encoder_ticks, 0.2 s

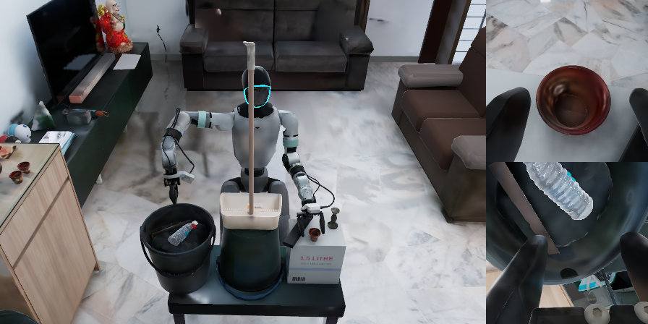R joints -41 -100 64 21 14 -25 39, 265 -365 846, 42 2 -91, 91 5 42, 51. L joints -29 4 15 27 6 22 -3, 395 183 737, 85 4 -53, 4 -100 -1, 75. Camera 1514 -216 1900, -81 8 -58, 10 99 0
1579,905,2771,2286,2207,1767,2486,51,1716,2089,2217,2355,2115,2298,2010,75

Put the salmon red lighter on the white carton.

1579,905,2771,2286,2207,1767,2486,52,1737,2100,2193,2194,2120,2432,1989,75
